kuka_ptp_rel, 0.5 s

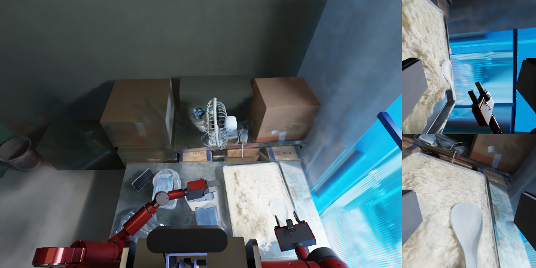R joints 51 -92 78 116 -51 -15 -153, 283 -436 217, 92 -1 -39, 12 -95 30, 78. L joints -101 -110 134 -77 -56 33 -22, 434 -98 248, 26 -96 -12, -7 -14 99, 78. Camera -58 -27 1274, 63 0 -77, -1 -100 0

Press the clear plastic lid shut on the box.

L: PTP_REL {A1 -7.79, A2 -2.50, A3 -1.76, A4 7.74, A5 20.12, A6 15.83, A7 -20.90}
L: GRIP(78.0)
